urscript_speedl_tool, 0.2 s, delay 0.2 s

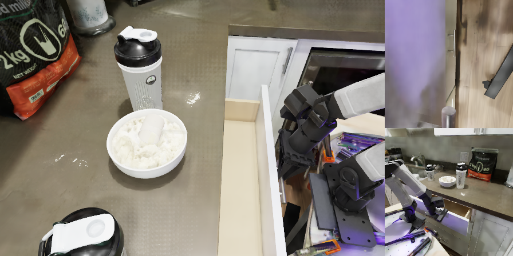R 234 613 368, -30 96 3, 95 30 -11, 10. Camera 493, 0 75 66, 100 0 0

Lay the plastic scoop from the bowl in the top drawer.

speedl(in_tool([-0.002, 0.005, 0.000, -0.02, -0.02, 0.01]), a=5)
rq_move(145)
